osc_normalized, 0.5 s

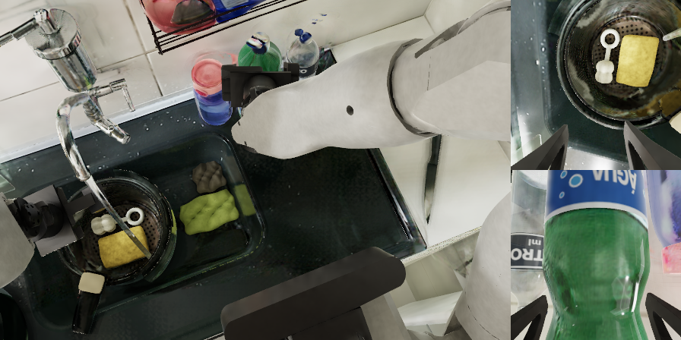R 575 -116 313, 75 -29 -59, 36 93 0, 89. L 455 307 231, 24 -13 -96, -97 -7 -23, 49. Camera 135 63 1125, 30 -12 -95, -36 -93 0

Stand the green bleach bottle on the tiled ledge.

[-0.004, 0.001, 0.001, 0.002, 0.011, -0.001, -0.05, 0.000, 0.000, 0.000, 0.000, 0.000, 0.000, -0.11]
